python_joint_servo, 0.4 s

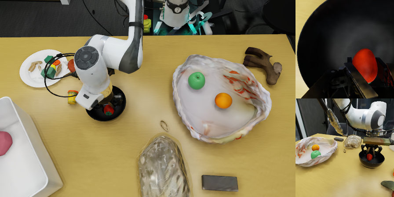R joints -44 41 23 -89 -20 128 -27, 629 -303 41, -1 1 -100, -20 98 1, 39. Camera 985 -129 818, -47 -1 -88, -3 100 0
arm.servo_j([-0.771, 0.723, 0.393, -1.558, -0.343, 2.228, -0.471])
arm.gripper.move(0.039)

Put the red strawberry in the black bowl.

arm.servo_j([-0.754, 0.762, 0.380, -1.512, -0.359, 2.236, -0.460])
arm.gripper.move(0.000)
